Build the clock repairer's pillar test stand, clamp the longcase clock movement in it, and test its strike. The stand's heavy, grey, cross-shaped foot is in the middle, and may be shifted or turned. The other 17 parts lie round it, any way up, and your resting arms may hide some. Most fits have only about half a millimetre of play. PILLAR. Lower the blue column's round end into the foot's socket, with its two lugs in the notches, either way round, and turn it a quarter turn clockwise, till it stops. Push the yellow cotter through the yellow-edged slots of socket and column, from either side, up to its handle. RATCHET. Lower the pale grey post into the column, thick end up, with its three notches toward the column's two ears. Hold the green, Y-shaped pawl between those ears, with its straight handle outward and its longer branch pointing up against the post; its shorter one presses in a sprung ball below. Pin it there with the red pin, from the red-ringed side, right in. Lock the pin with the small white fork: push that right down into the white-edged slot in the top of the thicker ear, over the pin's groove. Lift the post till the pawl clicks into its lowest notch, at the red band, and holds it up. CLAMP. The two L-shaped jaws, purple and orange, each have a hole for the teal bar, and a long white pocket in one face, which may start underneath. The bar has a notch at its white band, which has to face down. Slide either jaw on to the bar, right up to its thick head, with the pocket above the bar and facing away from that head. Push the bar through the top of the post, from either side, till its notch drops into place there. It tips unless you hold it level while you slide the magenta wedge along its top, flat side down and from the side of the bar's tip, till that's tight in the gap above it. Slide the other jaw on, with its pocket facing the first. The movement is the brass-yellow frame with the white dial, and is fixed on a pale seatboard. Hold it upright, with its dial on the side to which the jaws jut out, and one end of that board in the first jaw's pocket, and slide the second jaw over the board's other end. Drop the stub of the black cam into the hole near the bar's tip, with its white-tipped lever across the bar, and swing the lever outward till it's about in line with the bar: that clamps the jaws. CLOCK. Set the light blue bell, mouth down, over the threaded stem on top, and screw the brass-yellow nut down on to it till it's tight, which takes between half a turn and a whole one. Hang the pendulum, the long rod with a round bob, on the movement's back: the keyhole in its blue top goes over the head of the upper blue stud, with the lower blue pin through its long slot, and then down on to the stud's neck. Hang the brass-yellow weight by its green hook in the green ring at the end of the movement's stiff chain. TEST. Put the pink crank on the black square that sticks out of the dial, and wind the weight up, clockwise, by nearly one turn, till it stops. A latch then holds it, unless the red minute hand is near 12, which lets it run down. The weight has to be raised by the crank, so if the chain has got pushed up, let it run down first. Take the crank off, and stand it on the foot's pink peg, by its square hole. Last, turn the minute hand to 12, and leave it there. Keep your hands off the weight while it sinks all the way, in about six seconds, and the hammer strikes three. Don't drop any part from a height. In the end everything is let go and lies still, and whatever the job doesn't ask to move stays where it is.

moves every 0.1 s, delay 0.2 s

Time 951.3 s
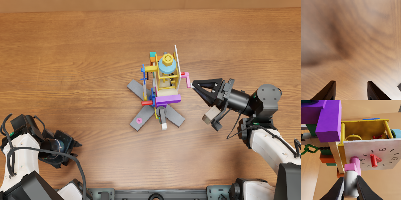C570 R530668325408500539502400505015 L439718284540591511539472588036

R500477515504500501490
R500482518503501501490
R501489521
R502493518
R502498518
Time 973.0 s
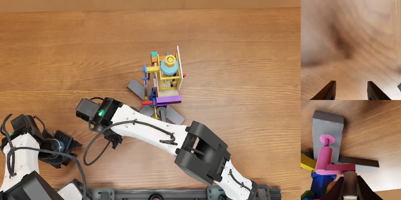C570 R483707316519587545409498542014 L439718284540591511539472588036

R503507499
R503508498
R505510497
R505510497499500497490
R506510497499500496490
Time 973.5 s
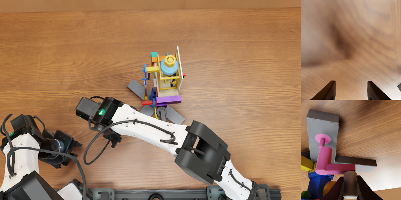C570 R482707317518587545410496542014 L439718284540591511539472588036

R507510496499500496490
R507510496499500496490
R507510496499500496490
R507510496499500496490
R506508497499500497490
R505508497499500497490
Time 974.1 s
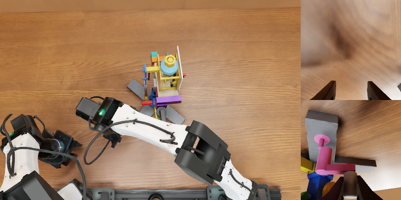C570 R482707317518587546410496542014 L439718284540591511539472588036

R503507496
R502507496
R502507496
R501507496
R501506496
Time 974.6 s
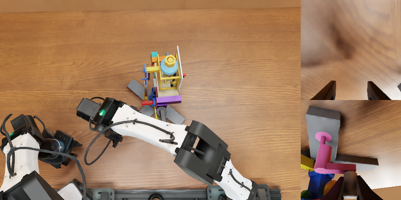C570 R483707317519586547409497542014 L439718284540591511539472588036

R501506495
R500506496
R500506496
R500506496
R500506497
R500506497
R500506497
R500506496
R501503498497500499490
R502499499496500499490
R501499499496500500490
R499498500495500500490
R499491503
R501486505
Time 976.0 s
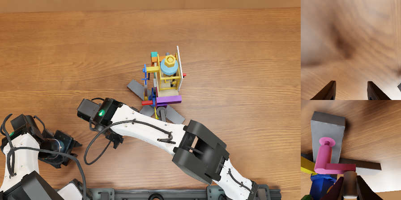C570 R484710316520587544409500542014 L439718284540591511539472588036

R502483508503500501490
R502482509504499501490
R502482509504499501490
R502483509504500501490
R502483509504500501490
R502483508504500501490
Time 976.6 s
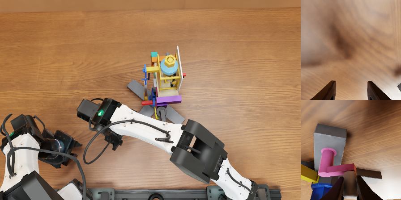C570 R483712314520590540409501542014 L439718284540591511539472588036

R502483508504500501490
R502484508505500501490
R502484508505500501490
R502484508505500501490
R501485507505500501490
R501485507505500501490
R501485507505500501490
R501486507505500500490
R501486507505500500490
R501486507505500500490
R501487506504500500490
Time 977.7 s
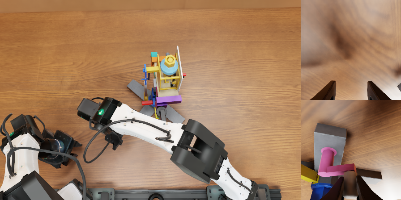C570 R483711314520590539409501542014 L439718284540591511539472588036

R493510497498500502490
R487537485491499501490
R488542481488499499490
R492542482488499498490
R493537483489499499490
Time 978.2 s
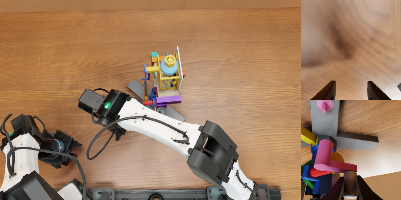C570 R487697321519583552410494543014 L439718284540591511539472588036

R494525485491500500490
R496513490494500501490
R498507495497501501490
R500502498
hold
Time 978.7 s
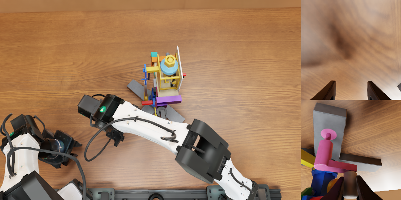C570 R485707317520588543409500543014 L439718284540591511539472588036

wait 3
R500500501
R500500502500500500490
R500500502
R500499503
R501499503
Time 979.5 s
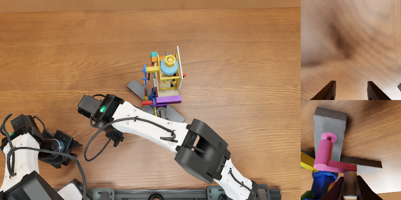C570 R484707317520588542410500543014 L439718284540591511539472588036

R501499503
R502499504
R502499504
R501499503
R501498503
R501498503
R502498503
R502498504
R503498504
R503498504
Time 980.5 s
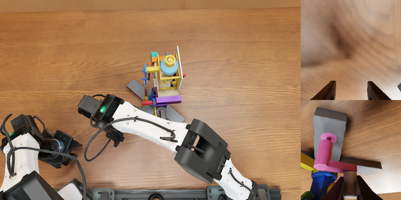C570 R484708317520588543409500542014 L439718284540591511539472588036

R504498504
R503498504
R503498503
R502498502
R502498502
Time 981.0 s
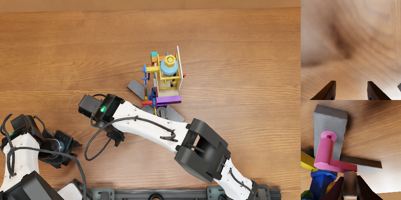C570 R485708317520588543409501541014 L439718284540591511539472588036

R501497502
R501497501
R500497500
R499497499
R499497499
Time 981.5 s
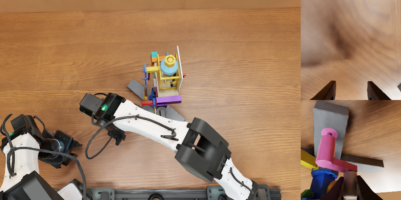C570 R486708318521588543409501542014 L439718284540591511539472588036

R499497499
R499498500
R499498500
R500498500
R500498500
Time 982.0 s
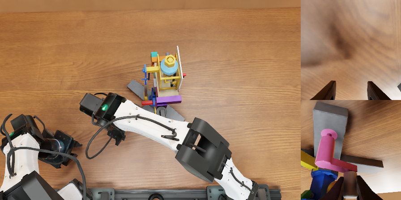C570 R485708318520588543409501542014 L439718284540591511539472588036

R500498500
R500498500
R500498501
R500498501
hold
hold
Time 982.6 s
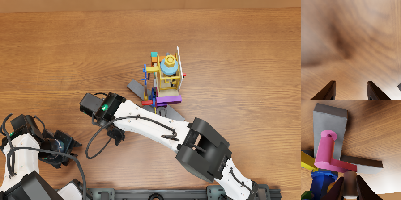C570 R485708318520588542409500542014 L439718284540591511539472588036

R501500501
R501501502
R502501502
R502500502
R502500502
R502500502
R502500502
R502499502
R502499502
R502499502
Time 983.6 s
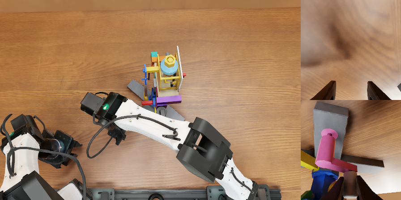C570 R486708318520588542410500543014 L439718284540591511539472588036

R502499502
R501499503
R501499503
R501498503
R501498502
R500498502
R500498502
R500498502
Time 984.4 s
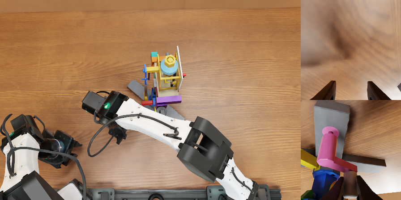C570 R487708319520589542410500544014 L439718284540591511539472588036

R500498502
R500498501
hold
hold
hold
hold
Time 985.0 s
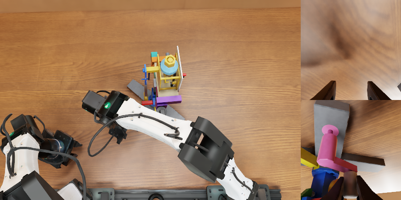C570 R487707319520588542410500543014 L439718284540591511539472588036

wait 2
R501499501
hold
R502499501
R502499502
R502499502
R502499502
R502500502
R502499502501500501490
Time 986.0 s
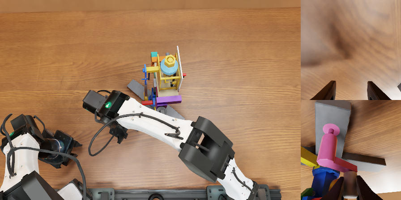C570 R487707319520588542409500543014 L439718284540591511539472588036

R502499501
R502499501
R502499501
hold
hold
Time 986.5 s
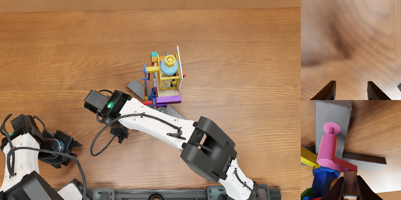C570 R488707320519588543409499543014 L439718284540591511539472588036

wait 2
R500500501
R500502501
R501502500
R501503500
R500502500
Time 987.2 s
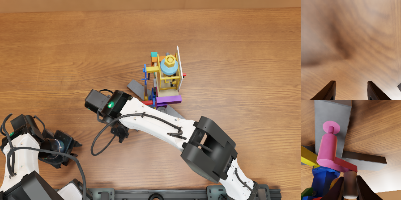C570 R488707320519588543409499542014 L439718284540591511539472588036

hold
R500502500
R500502501
R500503501
R500503501
R500503500
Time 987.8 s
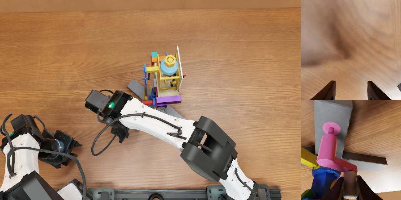C570 R488708320519588543410498543014 L439718284540591511539472588036

R500504500
R500504500
R501503500
R501503500
R501503500
R500503500
R500503500
R500502499
R500502499
R500502499
R500502499
R500502499
R500502500
R500502500
R500502499
hold
R500502499
R500502498
R500503498
R499503497499500499490
R499503497
R499503497
R498503497
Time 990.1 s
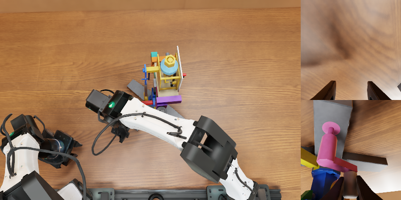C570 R488708320519588543409498543014 L439718284540591511539472588036

R498503497
R499503497
R499503497
R499502498
R499501499
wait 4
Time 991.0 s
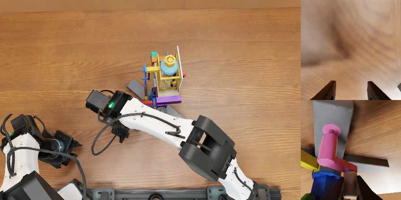C570 R488709320519588543410499543014 L439718284540591511539472588036

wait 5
R499501500
R500503500
R501504499
R502506499
R502507499
R502508499
R503509499
R503509500
R503510500
R503510500
R503508499
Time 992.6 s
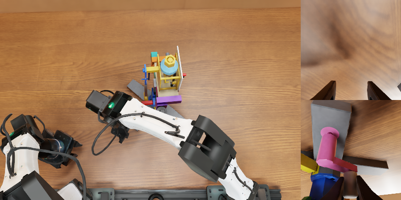C570 R488710320519589542410498543014 L439718284540591511539472588036

R503507499
R503506500
R503506500
R503506500
R503504499
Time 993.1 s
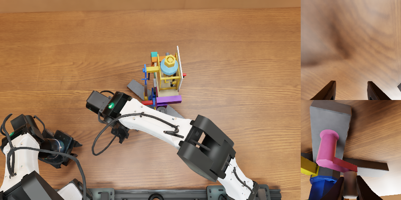C570 R488711320519589542410498543014 L439718284540591511539472588036

R503503499
R502503499
R501503499
R501503498
R501503498
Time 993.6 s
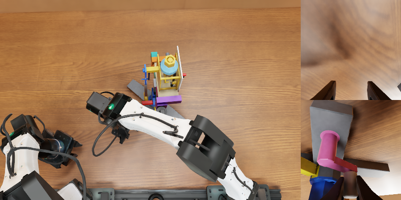C570 R488712320519588543410499543014 L439718284540591511539472588036

R501503498
R501503498
R501503498
R501503498
R501503498
R501502499499500500514
R500501499500500500512
R501500499500500499509
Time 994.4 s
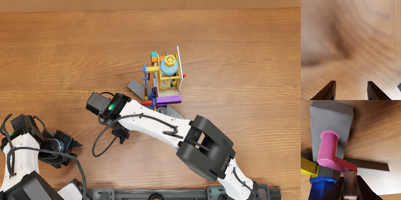C570 R488712320519588544409499542015 L439718284540591511539472588036

R499497500
R499497500
R499496501
R499496501
R499496501
R497491498
R494486495
R492477492
R488470490502500503500
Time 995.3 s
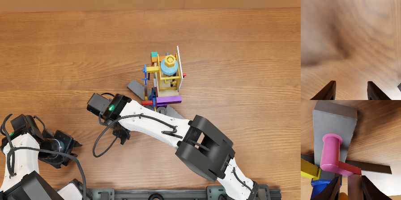C570 R489713319521588543409501542025 L439718284540591511539472588036

R488459487502500505505
R490450485502501507505
R496434483501504513500
R500419482500506520500
R505410482500509526500
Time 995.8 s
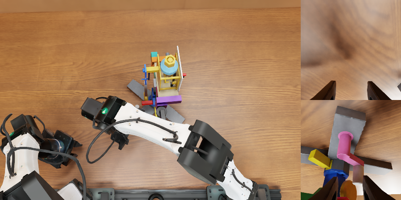C570 R489705314525588541410506543030 L439718284540591511539472588036

R508410482499510528500
R512416480497510528500
R514420480496510529500
R518422481496509530500
R520422481497509531500
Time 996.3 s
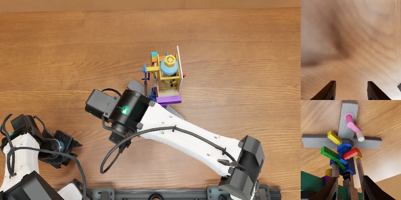C570 R493677306506593537415486551030 L439718284540591511539472588036

R523424481497508531500
R524426481497507531500
R525431483499506531500
R525434483500504532500
R526437485501503532500
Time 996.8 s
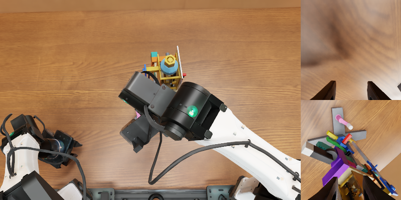C570 R502651300480591535430461560030 L439718284540591511539472588036

R526440486502501531500
R526447486503499530500
R526452486505498529500
R526461487506495527500
R525468488507493526500
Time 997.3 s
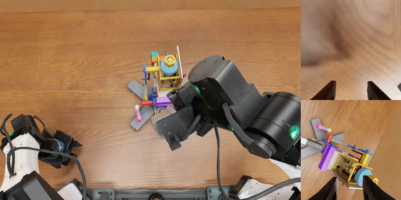C570 R512631299453578541453439563030 L439718284540591511539472588036

R522476489509491525500
R519481489510488524500
R516487489513486522500
R513492490515484521500
R510500492517482520500
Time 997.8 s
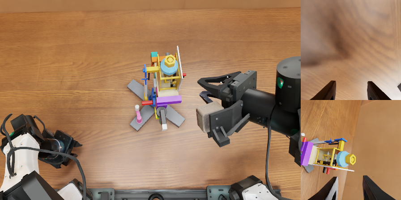C570 R527620302431550552481418554030 L439718284540591511539472588036

R508505494518482519500
R504513495517481516500
R502518495516482514500
R500521496514484511500
R500525496510486509500
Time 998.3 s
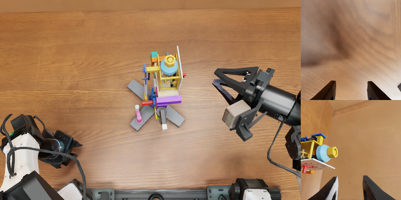C570 R535624310417518553497404528030 L439718284540591511539472588036

R499527498508488507500
R499529501506490505500
R497533505504491504500
R497535509503492503500
R496538511503492502500
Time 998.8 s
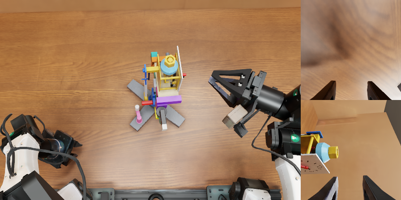C570 R535634314409499542503400503030 L439718284540591511539472588036

R494540512504493501500
R495529506500495501500
R493528505500495501500
R492523505504495500500
R492529507501495499500
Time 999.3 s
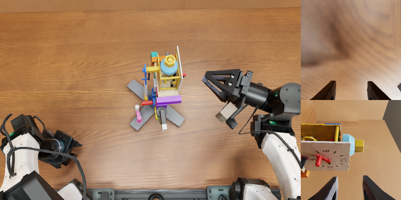C570 R534648321407493536504400492030 L439718284540591511539472588036

R493526506501496499500
R494515501503497499500
R492511500502498499500
R490506500503498499500
R490505501504499499500
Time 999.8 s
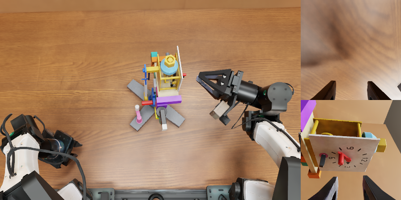C570 R532658325406493532504401490030 L439718284540591511539472588036

R492503503504500500500
R493501503505500500500
R493502504503500500500
R493501504503500500500
R494499504504501500500
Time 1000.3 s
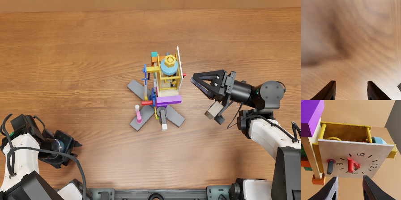C570 R529661326405493529504401489030 L439718284540591511539472588036

R496496503504501500500
R498494502504501500500
R498493501504501500500
R498493500504500500500
R498493500504500500500
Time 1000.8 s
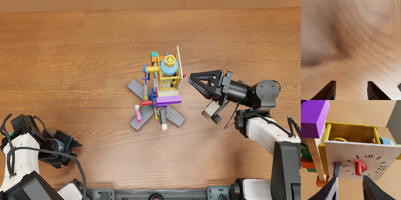C570 R527663327405493530504401489030 L439718284540591511539472588036

R499493500504500500500
R499494501503500500500
R499494501
R499495501
R500495501
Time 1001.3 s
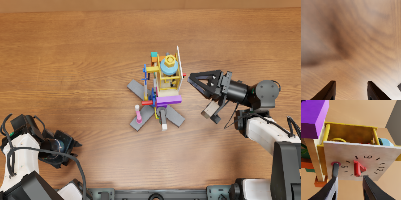C570 R527663327405493529504401487030 L439718284540591511539472588036

R500496500
R500497500
R500498499
hold
hold
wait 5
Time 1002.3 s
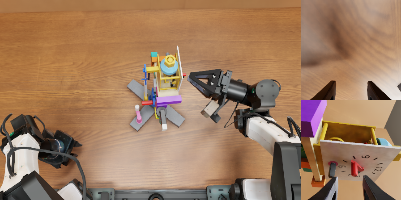C570 R527662327405492529504401486030 L439718284540591511539472588036

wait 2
R499501500495500499500
R498501500490500499500
R497497500488500498500
R496494500488500498500
R494493501492500498500
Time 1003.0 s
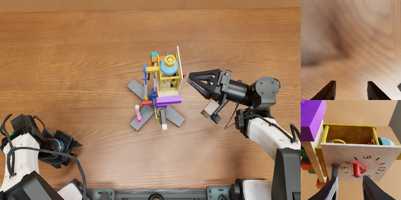C570 R526663327405496530503400496030 L439718284540591511539472588036

R493494502496500499500
R495498503
R495500503
R494501503
R492501504
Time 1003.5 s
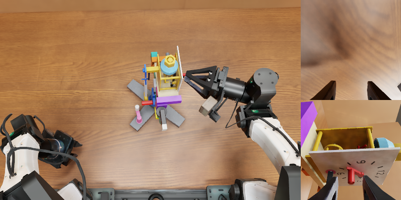C570 R524661327405501530501400506030 L439718284540591511539472588036

R494502504
R497503504
R499504504497500500500
R499505503497500500500
R499505503497500500500
